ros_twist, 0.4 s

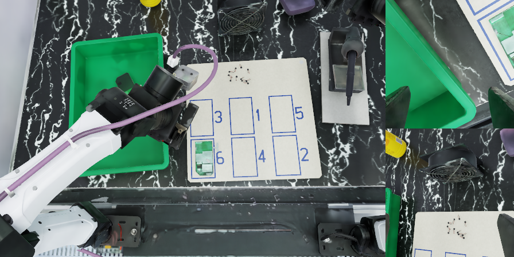R 418 -190 331, 87 33 -38, 11 -86 -49, 88. L 228 139 122, 34 -17 -93, -48 -88 -2, 63. Camera 3 11 850, 29 9 -95, 4 -100 -8

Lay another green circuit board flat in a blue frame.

right_twist: {linear: {x: 0.000, y: 0.000, z: 0.000}, angular: {x: 0.00, y: 0.00, z: 0.00}}
right_gripper: {position: 0.088}
left_twist: {linear: {x: 0.034, y: 0.102, z: 0.000}, angular: {x: 0.07, y: -0.03, z: -0.52}}
left_gripper: {position: 0.063}
